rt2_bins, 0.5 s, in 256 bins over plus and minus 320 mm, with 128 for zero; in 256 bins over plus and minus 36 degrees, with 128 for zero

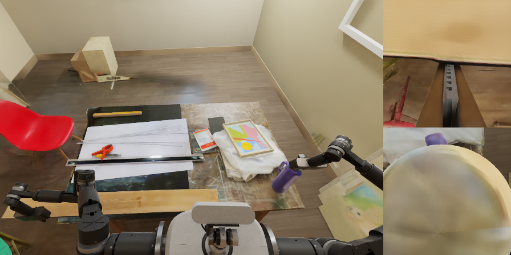R 421 -485 320, 33 1 -94, 2 -100 0, 61. L 202 953 7, -1 0 -100, 10 -99 0, 0. Camera -104 77 1237, 65 1 -76, 3 -100 1

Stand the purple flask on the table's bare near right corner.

0 129 115 115 128 128 128 187 128 128 128 128 128 128 255
